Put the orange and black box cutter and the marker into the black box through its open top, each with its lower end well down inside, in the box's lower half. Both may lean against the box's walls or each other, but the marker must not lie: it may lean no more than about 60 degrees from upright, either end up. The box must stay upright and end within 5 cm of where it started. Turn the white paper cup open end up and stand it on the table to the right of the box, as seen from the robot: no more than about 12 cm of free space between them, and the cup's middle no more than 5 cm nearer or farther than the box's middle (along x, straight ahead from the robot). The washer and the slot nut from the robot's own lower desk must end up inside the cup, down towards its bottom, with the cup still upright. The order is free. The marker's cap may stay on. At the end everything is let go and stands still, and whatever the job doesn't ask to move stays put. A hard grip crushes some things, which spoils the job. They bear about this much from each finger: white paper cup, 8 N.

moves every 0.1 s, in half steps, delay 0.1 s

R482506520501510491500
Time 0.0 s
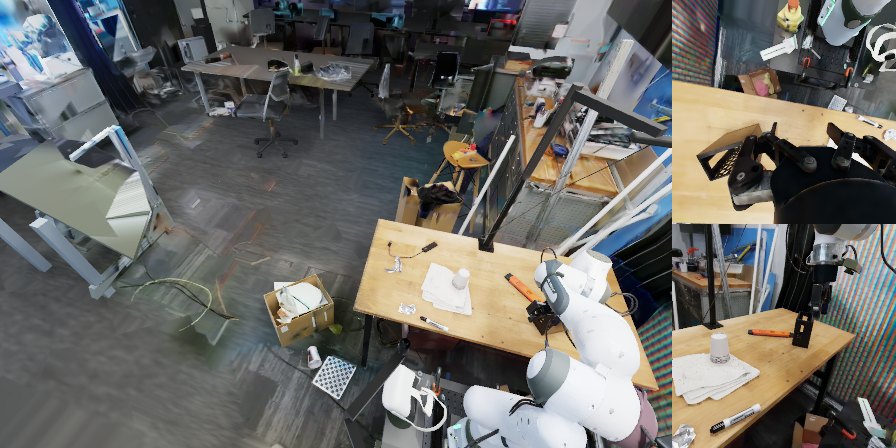C546 R689773382490599486401491511088e627677296

R465510539505520482500
R451516554506522476500
R454514549506524476500
R459514547507526478500
R455514550508524477500
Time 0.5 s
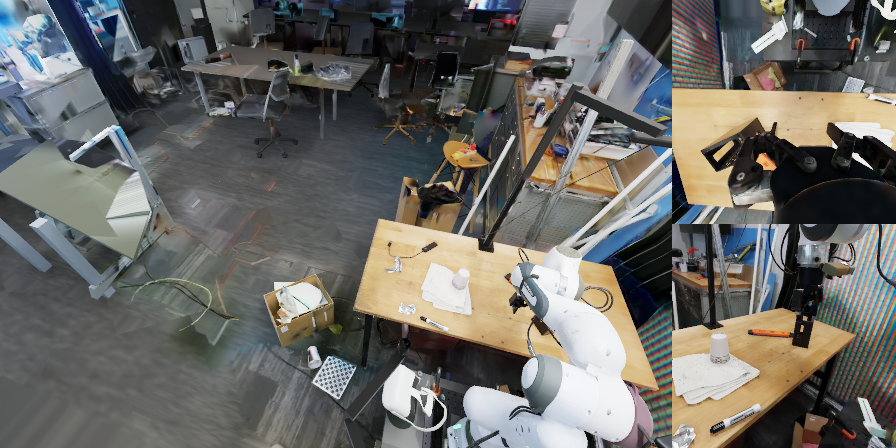C546 R679776393504600491405506529088e624677295

R457514548510524478500
R455514550510524478500
R458514549511524479500
R459514552513524477500
R457514551514524478500
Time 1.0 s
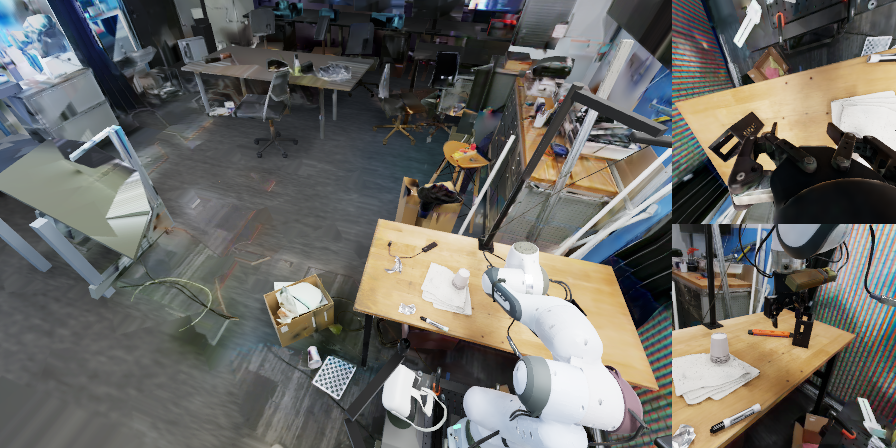C546 R667780406522598497416520551088e621677299

R457514551514524478500
R459514552513524480500
R461512553516522479500
R459510555518522480500
R459512552518522480500
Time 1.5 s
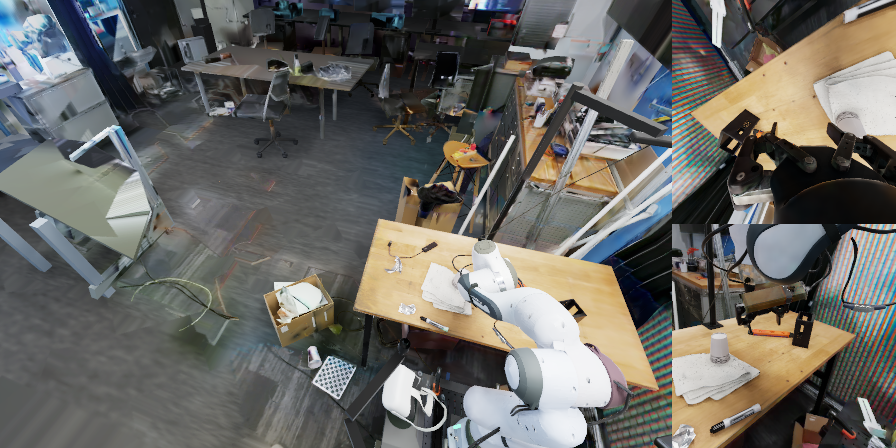C546 R656783419539592503434526571088e620677307

R458514554518522480500
R459512555518522480500
R458510554520522480500
R458510554520522480500
R458512554522520481500
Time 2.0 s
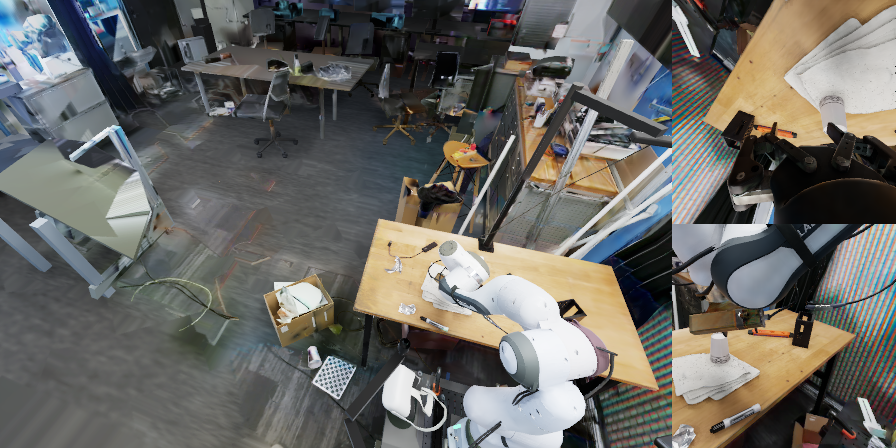C546 R644787432555583509454521586088e621679320

R458512554521520483500
R461512556524518482500
R461514556524518482500
R478510533515510488500
R492514531511510490500
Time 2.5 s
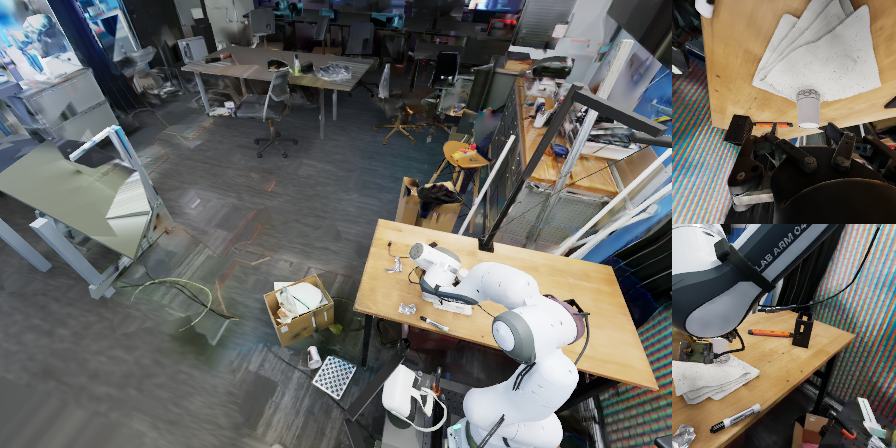C546 R633791445569571514471509595088e623684337

R500514533515510491500
R492524538514510490500
R495516523508506495500
R508504513
R514506507501500498500
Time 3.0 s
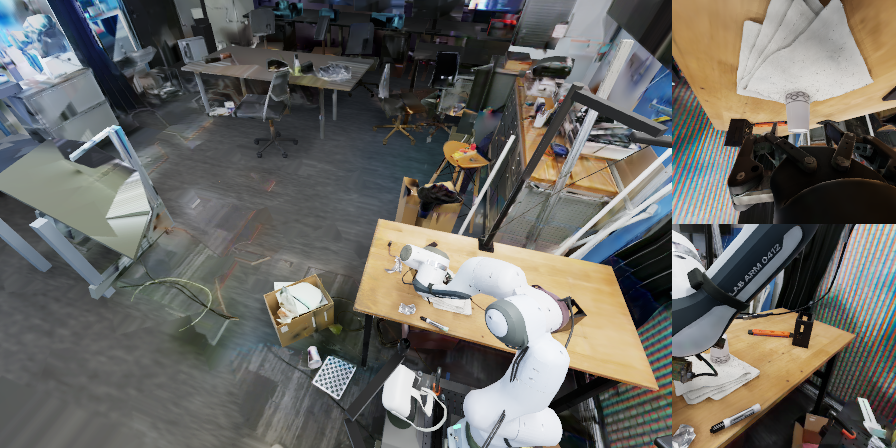C546 R632795451574566515479502598088e624689347

R516516505
R510514507503500499500
R509508508
R510508507
R510512507501500498500
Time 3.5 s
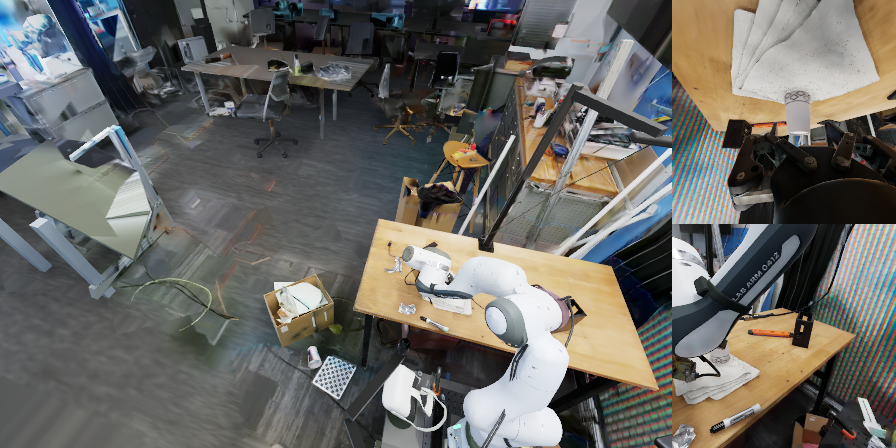C546 R635798452574565515479501598088e625690348

R510510507
R504504505
R501498503
R498498503
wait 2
R517512507503498499500
R537526510503496499500
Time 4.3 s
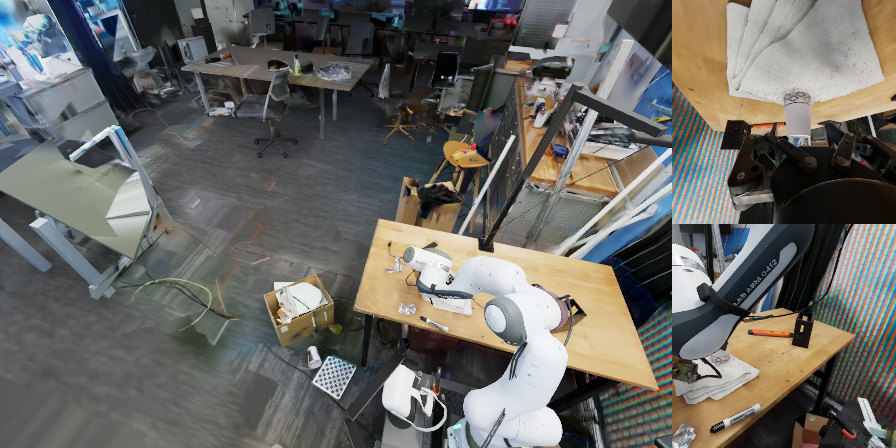C546 R637800453575565516479501598088e625691350

R544538510
R535530509
R522520507
R513510506
R513512506
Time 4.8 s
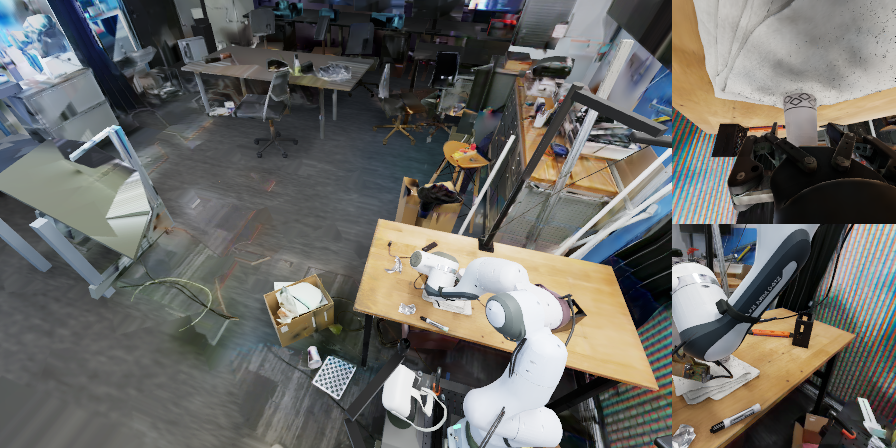C546 R645806455575564517478500597088e628693352

R513510506
R514512504
R513510506
R511510505
R509508504
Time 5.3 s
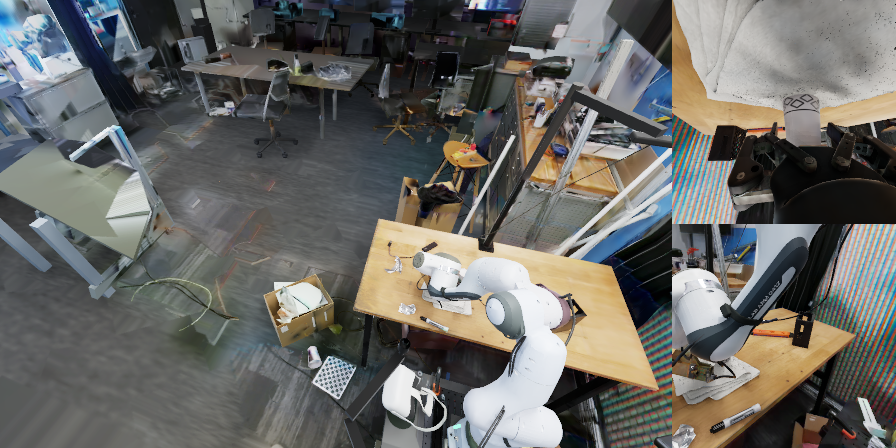C546 R649809456575564517478500597088e629694354

R508508503
R505504503
R502502504500498500474
R501502503500498500474
R502502501500500500477
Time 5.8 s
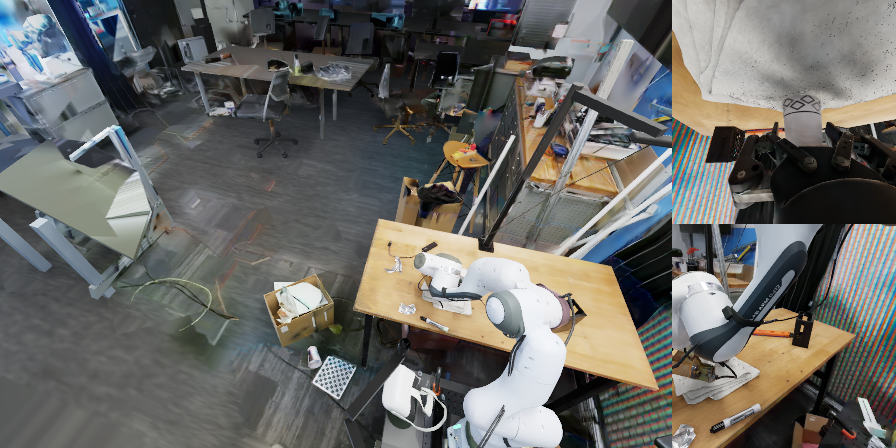C546 R650810456575564518477500597079e630694354

R503502499500500500488
hold
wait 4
R500500500
R500484500
R500470500
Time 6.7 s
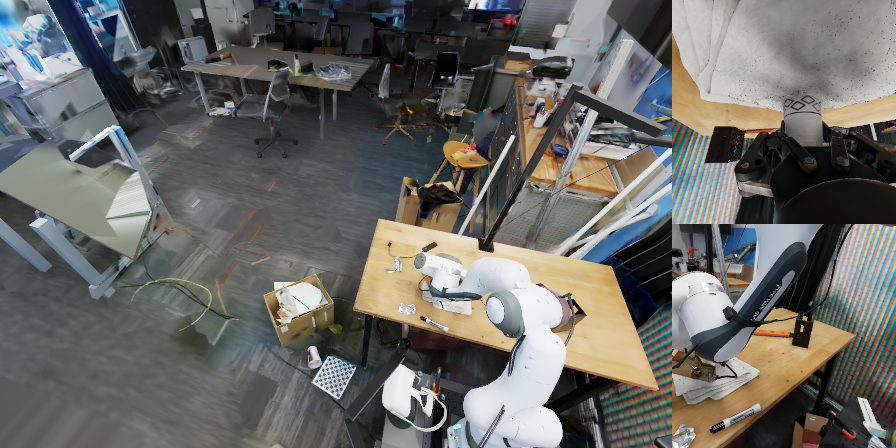C546 R650810456575564518477500597062e630694354

R498474499
R498492496
R498504496
hold
hold
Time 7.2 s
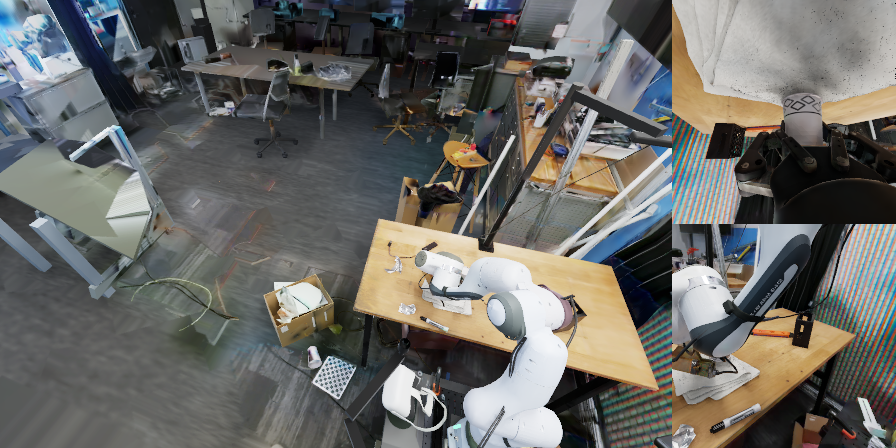C546 R650807456574564518477500597062e629693352

hold
hold
hold
R501476498
R501452498
R501450498
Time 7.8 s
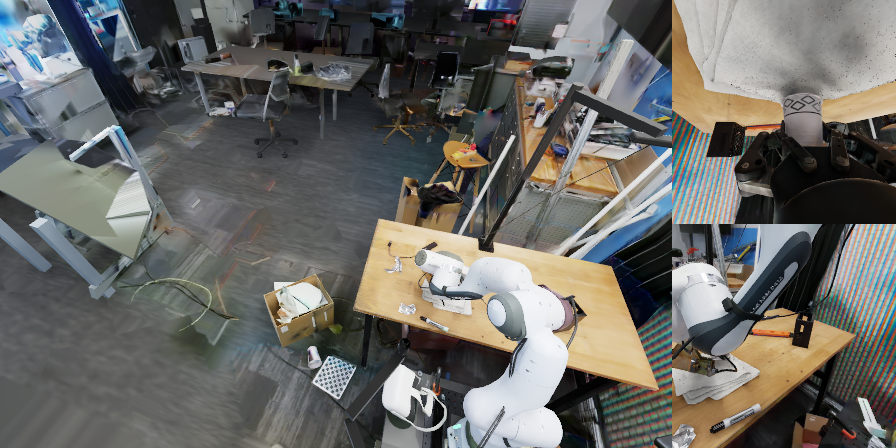C546 R650804457575564518477500597062e629692351

R501468496
R519468486497506505500
R535448475493512510500
R556430462490520515500
R563436455490524515500
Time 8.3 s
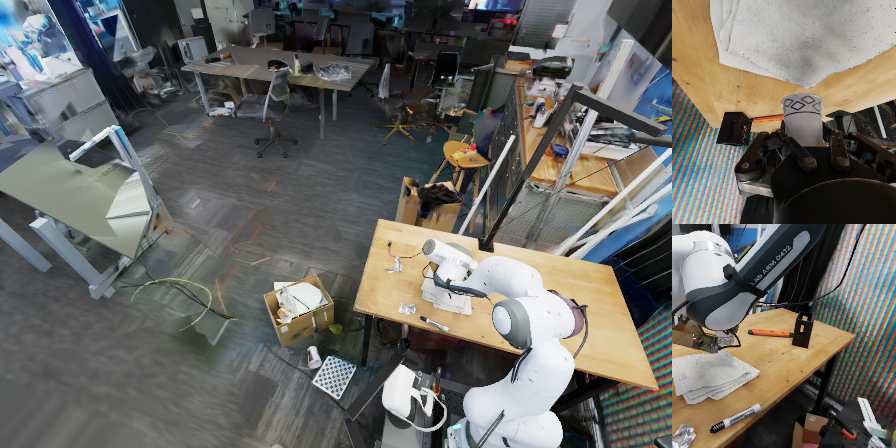C546 R655791453573568511484501599062e629687343

R568440454491526518500
R570438455492526519500
R568436454492526519500
R568440454492524519500
R566440455494524520500
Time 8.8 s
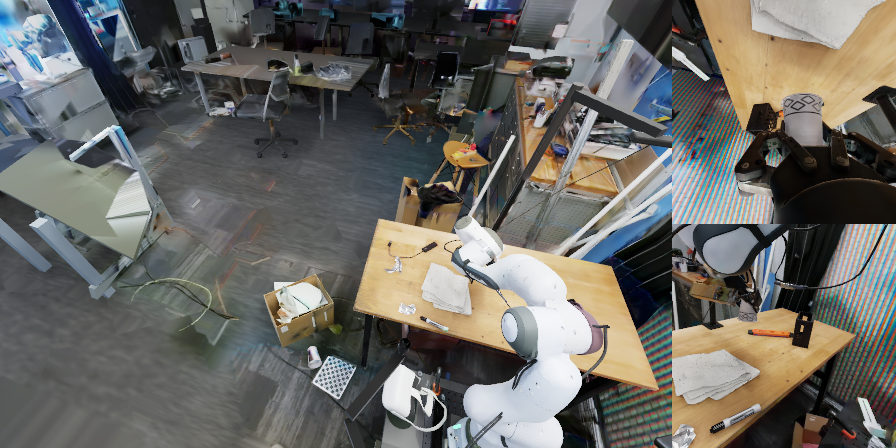C546 R674774440561579489507508599062e630683334

R568438454497524519500
R567436456497522519500
R567438456497522519500
R569438457499522521500
R569436457501522520500
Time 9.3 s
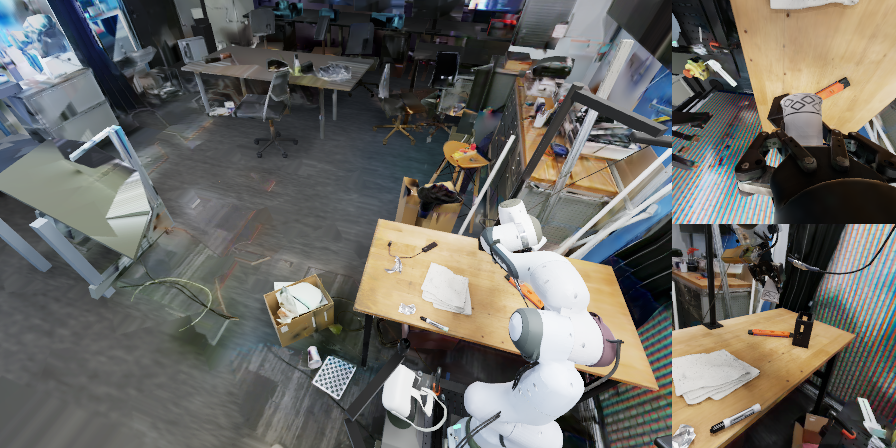C546 R692758428542587475527514595062e634682330

R568438458503522521500
R568438458503522521500
R565444463504520519500
R558448466502518518500
R530472484501510510500
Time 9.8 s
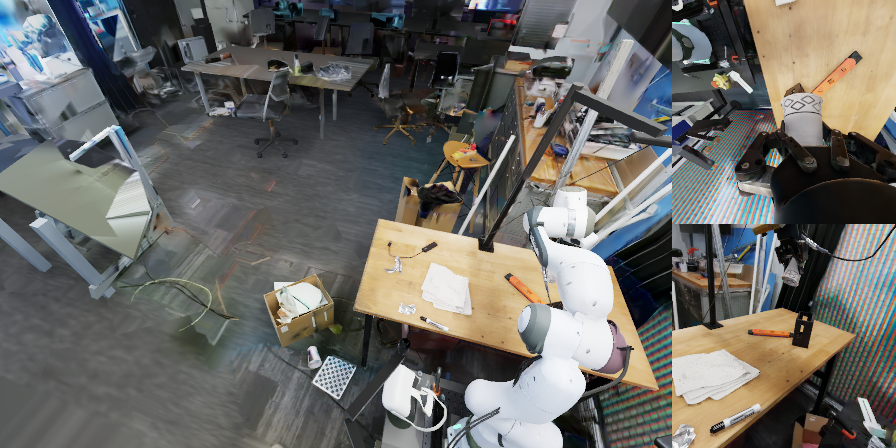C546 R709742416521594472543517589062e639682330

R508492498
R496506507
hold
R506498499
hold
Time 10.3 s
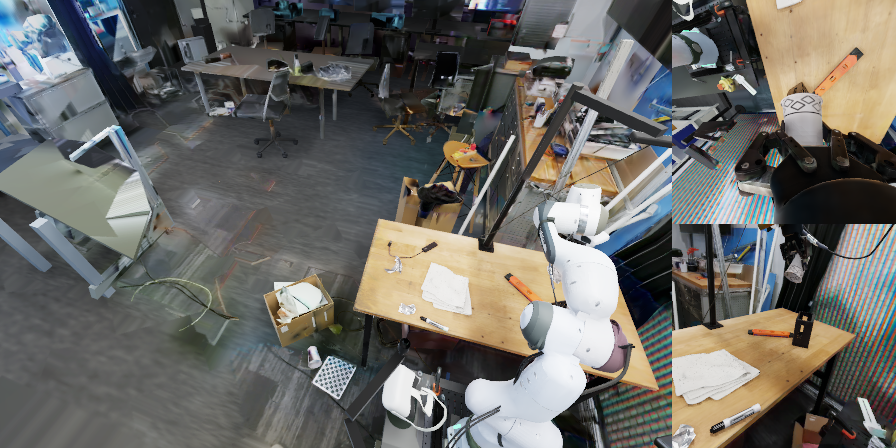C546 R711740415517594471545519587062e642684331

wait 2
R510508499503502502500e504502501
R533532493508510510500e519506503
R566564486515520522500e540512505
R602588476525530528500e561520506
R627598466532538531500e572524499
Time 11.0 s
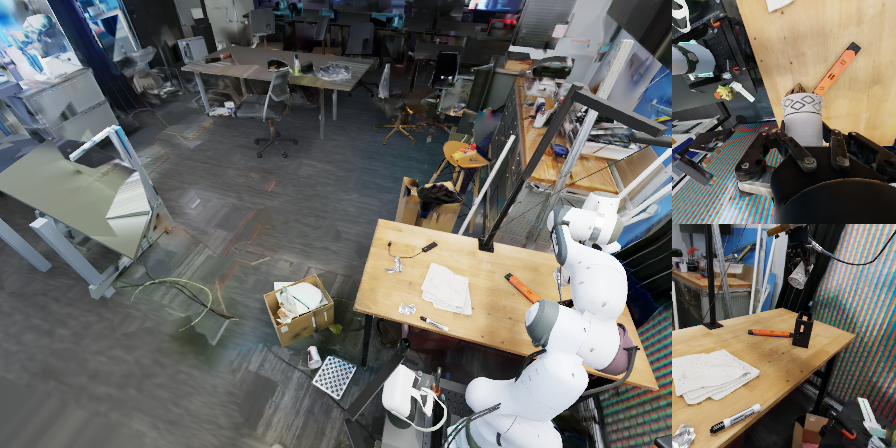C546 R721749412505597478553516583062e647685331

R644596448539546528500e580528488
R660596428543554526500e585532477
R667592409545558520500e585534465
R666582389543560514500e579534456
R650570381538558508500e567532453
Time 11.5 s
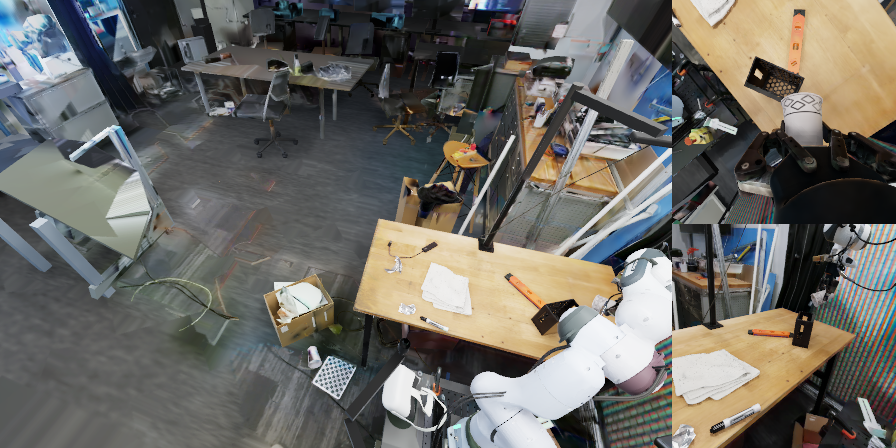C546 R763774392482597518585506553062e668693326

R627556382531550504500e553528456
R594542404523538501500e539522463
R553522444514522500500e521514478
R517506485504508501500e507504493
R500498507
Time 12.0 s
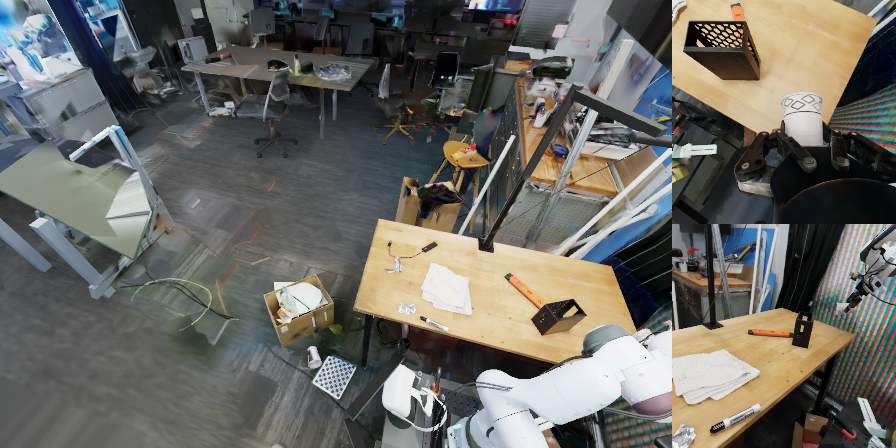C546 R788785367491590543598500521062e679699316

R498498506
hold
hold
hold
hold
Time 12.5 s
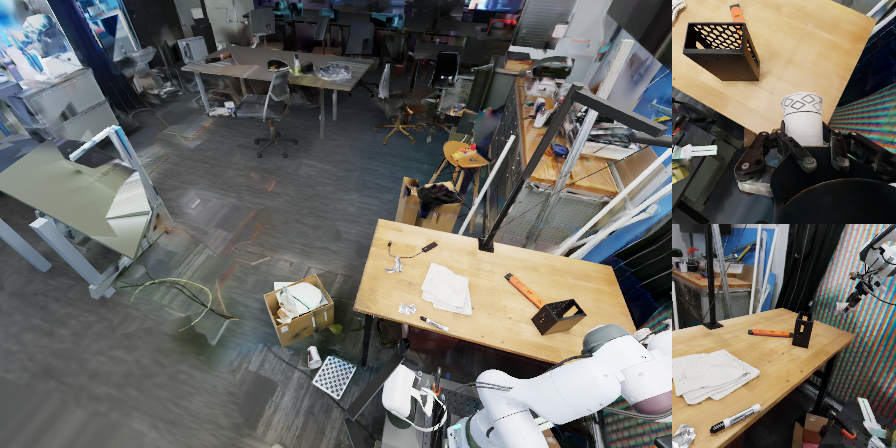C546 R788785368491590543598500520062e679699316

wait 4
R499526509
R497550519
R498570525
R498566525
R497560519
R497562519
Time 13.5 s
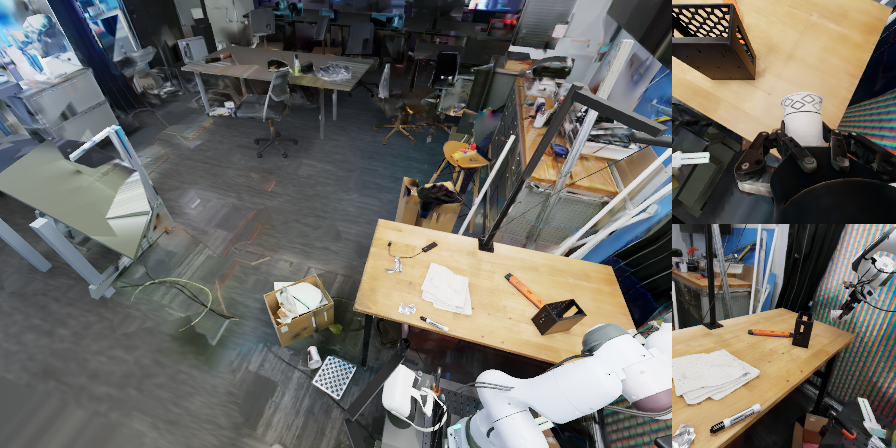C546 R787798372490590543598501520062e682702318

R499564504
R504558491
R504532486
R504522486
R503520485
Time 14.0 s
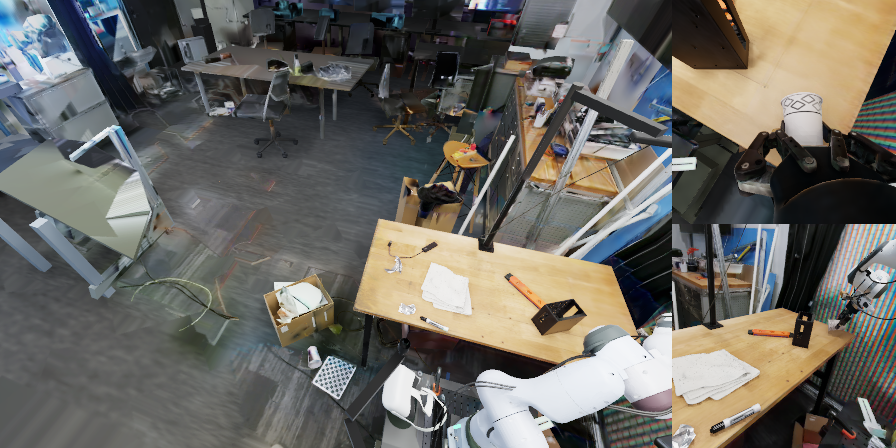C546 R787811372490590543598501520062e685706319

R503522485
R504518486497500498500
R504512491495500497500
R503514488492500497500
R502512489
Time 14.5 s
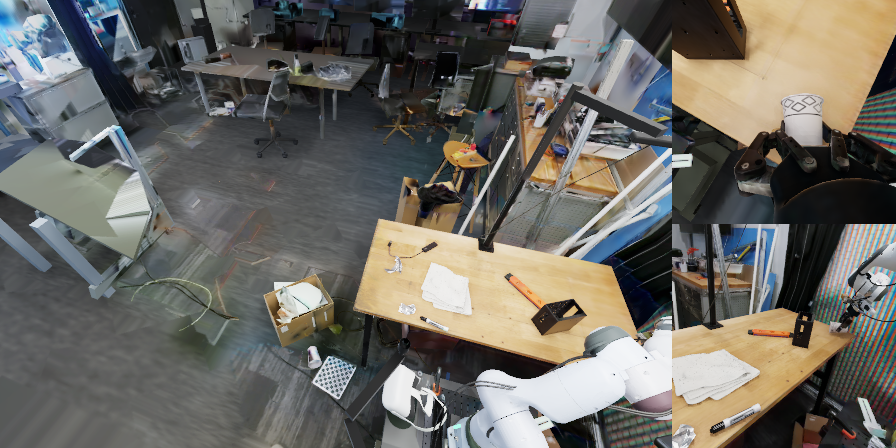C546 R788815369491591541598500520062e686707320

R502506494482500495526
R501500496468500494526
R499496502461500491523
R499496497461500491513
R503498488462502492500
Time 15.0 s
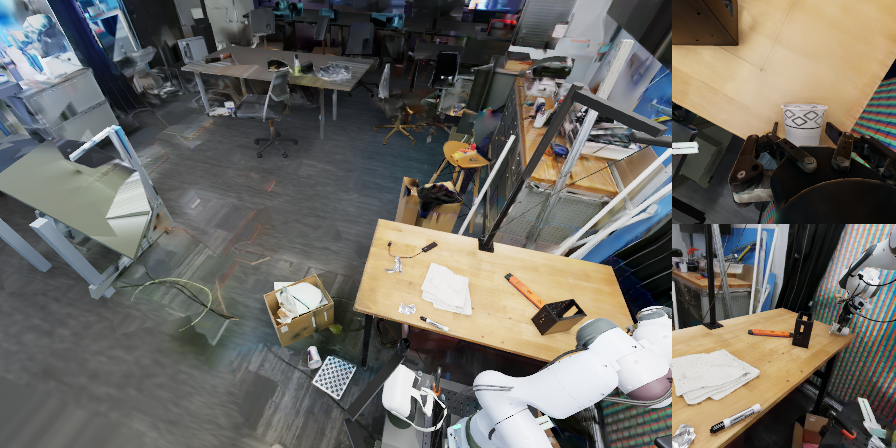C546 R788816368495598520598500521086e684706326

R503498492462502492500
R503496495462500492500
R503498495461500491500
R503496495462500492500
R503494495462500492500
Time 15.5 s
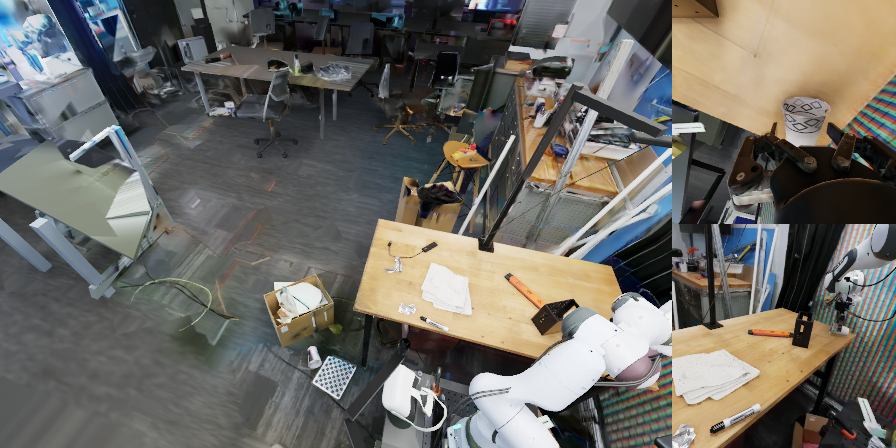C546 R788815366503599486598500520088e680708336

R503494495462500492500
R503494495461500491500
R501496498462502492500
R503494499462502492500
R504492498462500492500
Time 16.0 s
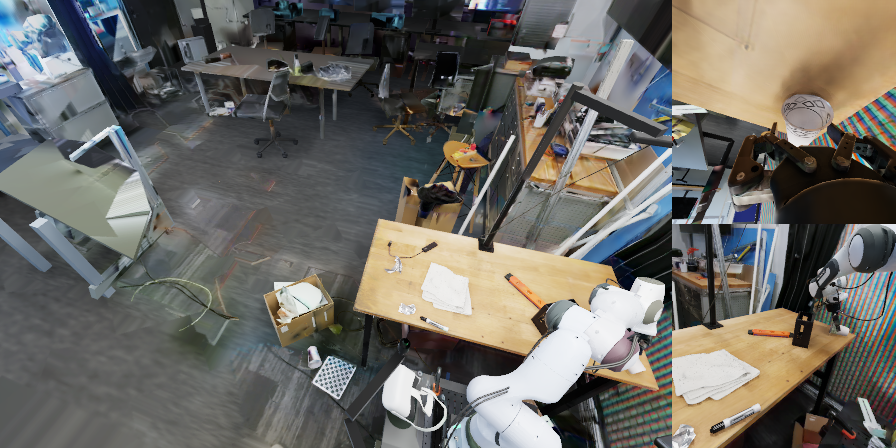C546 R788814366509588453598500520088e679715347

R504492498462500492500
R503494499479500496500
R504496501494500498500
R503494495
hold
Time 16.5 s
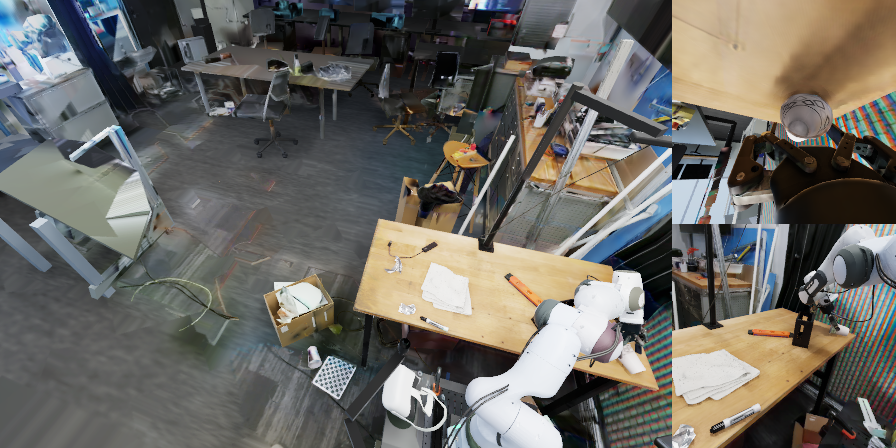C546 R789813365513576437598500520088e679724354

R498502503
hold
hold
hold
hold
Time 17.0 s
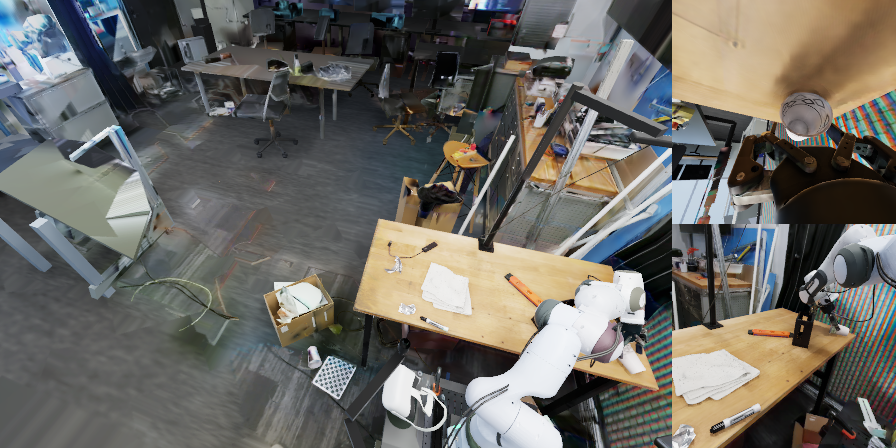C546 R789813365513577437598500520088e679723354

hold
R501502496
R502502489
R502502489
R501500496
hold
R500500500500500500474
R500500500500500500474
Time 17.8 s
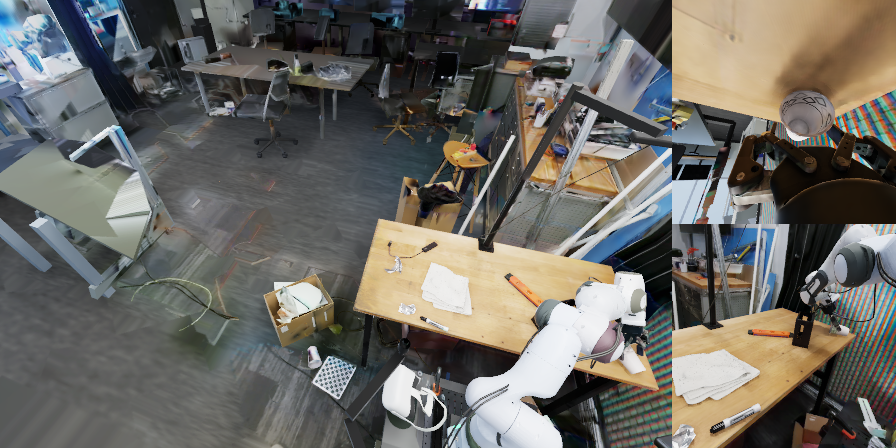C546 R789813364513577437598500520086e679723354

R500500500500500500478
R498500499500500500488
hold
hold
hold
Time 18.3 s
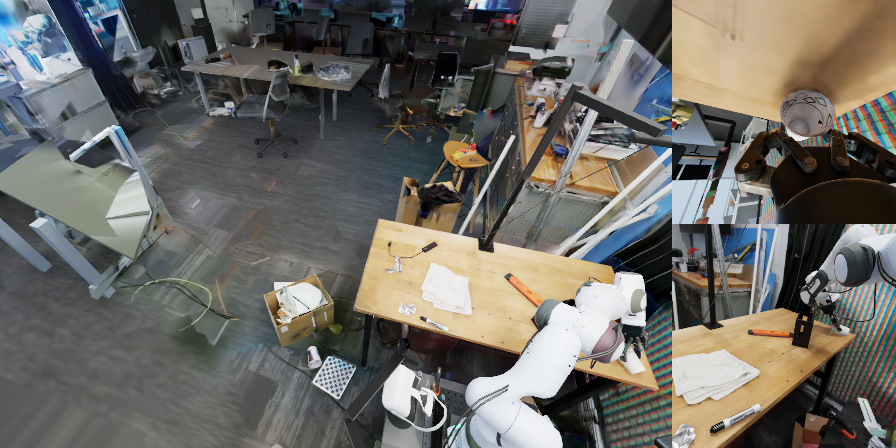C546 R789813364513577437598500520062e679723354

hold
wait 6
R502500501500500500513
R500500500500500500513
R502500501500500500496
R502500501500500500487
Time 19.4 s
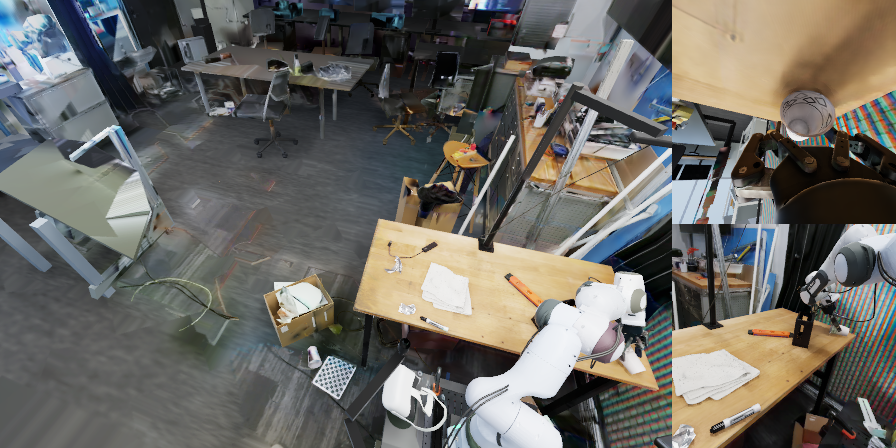C546 R789813364513577437598500520075e679723354

R502500501500500500486
hold
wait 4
R498490499
R498480499
R498482499
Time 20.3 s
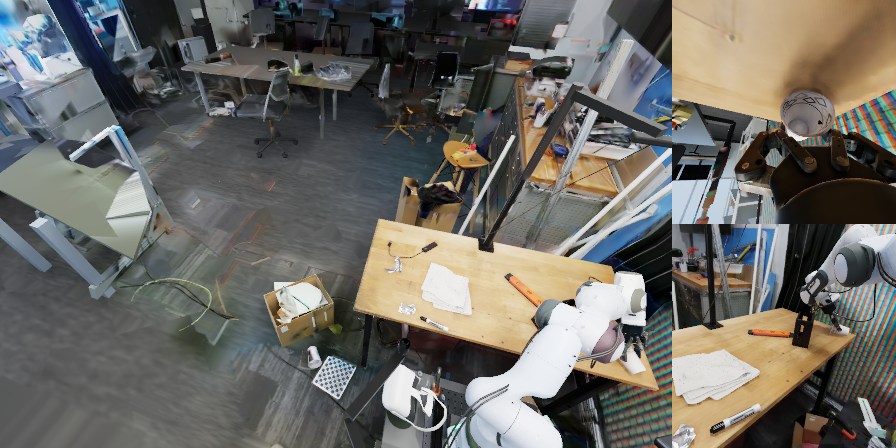C546 R789813364513577437598500520062e679723354

R498490499
hold
hold
hold
hold
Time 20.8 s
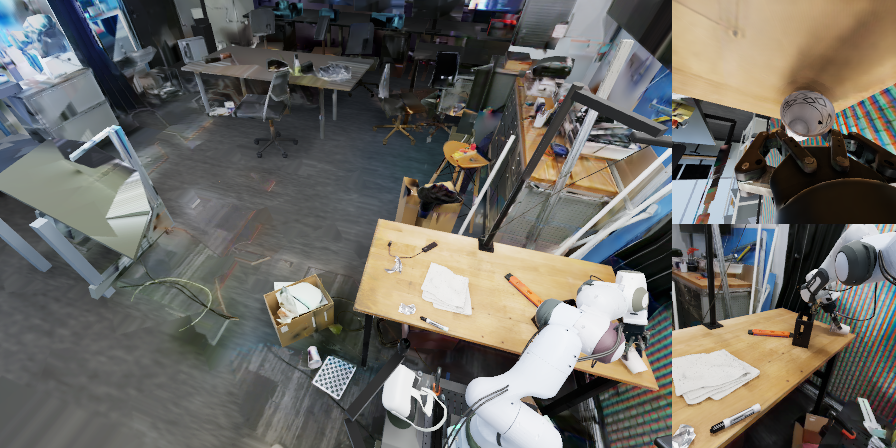C546 R789811364513577437598500520062e679721353

R499472502511500502500
R498446503521500504500
R490442512533500507500
R484464521537500510500
R481490528538500508500
R484492528541500507500
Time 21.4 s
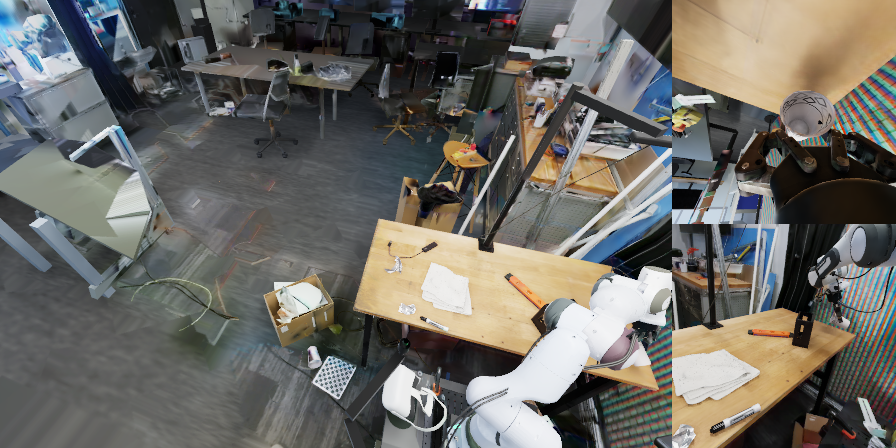C546 R787800367508590456598500520062e676710345

R482490527541500507500
R484492525539500509500
R484500528539498509500
R486502529541500507500
R485504526541500507500
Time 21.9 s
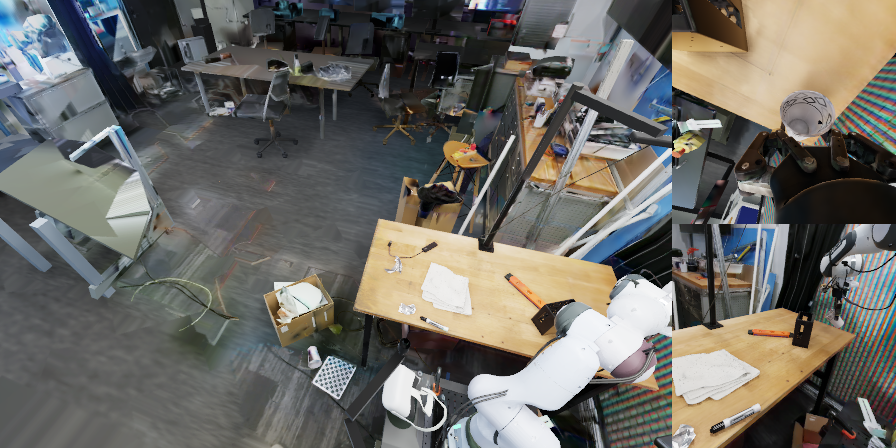C546 R783798374501600491598500520062e675702336

R484506528539500509500
R485508526541500507500
R485508526539500506500
R484510528539500506500
R485512531541500507500
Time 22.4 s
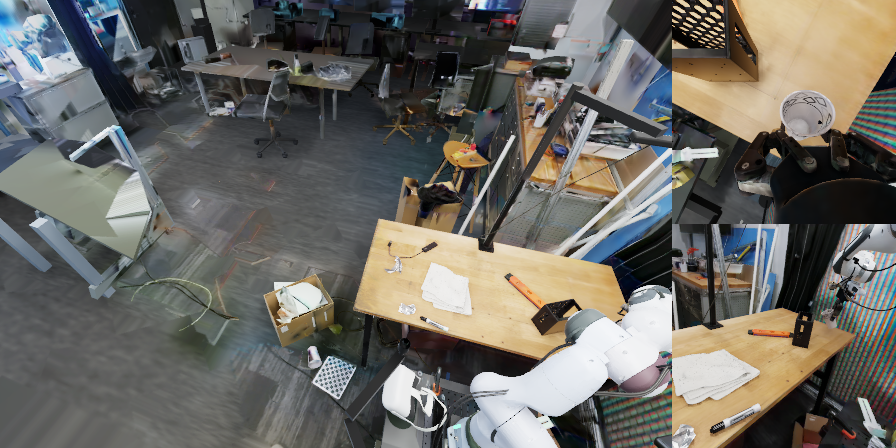C546 R779800381494596526598501520062e675699328

R487516530541500507500
R487518527541500507500
R487518530541500507500
R490516527539500506500
R495510516524500504500
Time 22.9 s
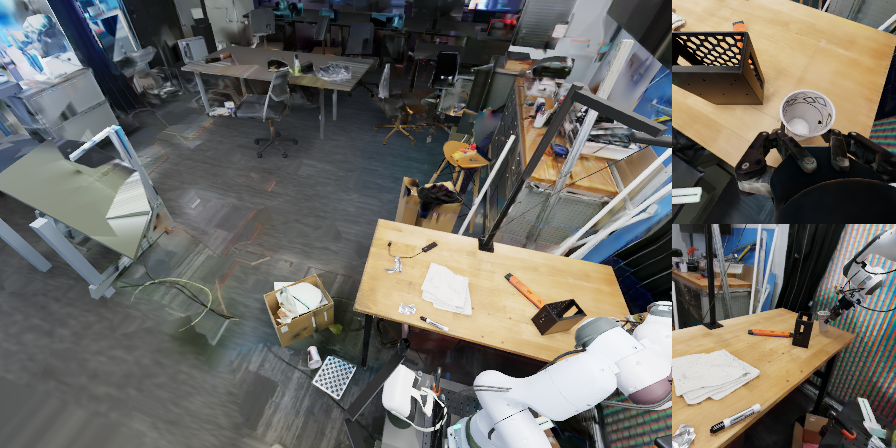C546 R776804388488581558598500520062e679700322

R496510509511500502500
R496512509504500501500
R497518508506500502500
R502518501
R501514503504500501500
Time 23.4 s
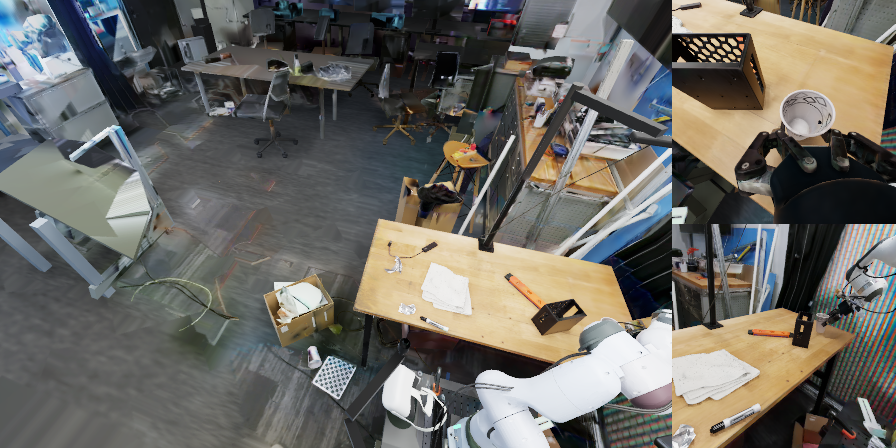C546 R775808390486575565598501520062e681702320

R501510506504502501500
R501514506506502502500
R501510503
hold
R501502503
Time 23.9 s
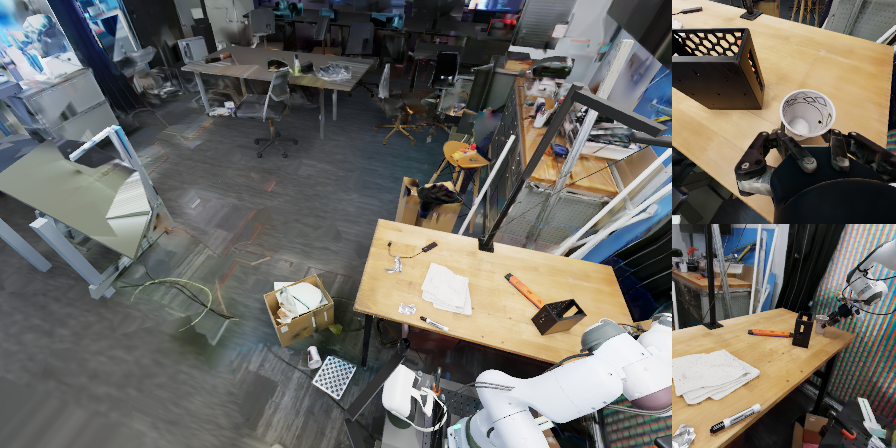C546 R774810390486573567598501520062e683703320

hold
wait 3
R502502501500500500526
R502502501500500500526
R504474479500500500523
R508444455501500498513
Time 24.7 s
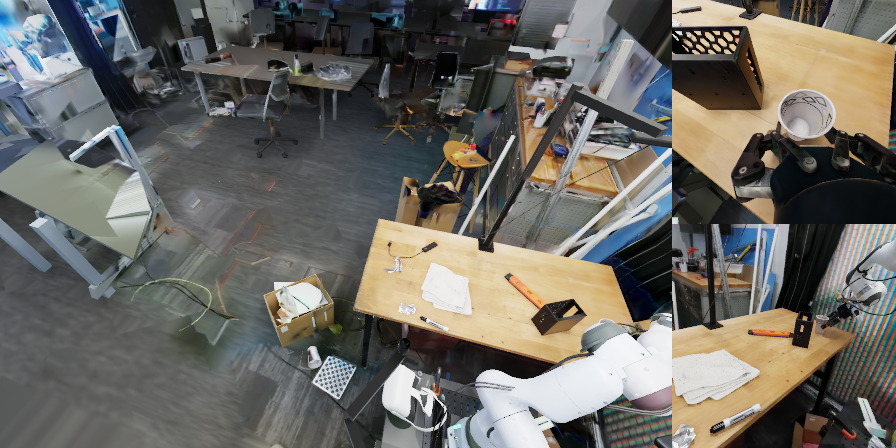C546 R775810390486573567598501520079e683703320

R508416436500498500460
R504414438499498502460
R502438463499500502460
R499458480499500502460
R486462488499496502463
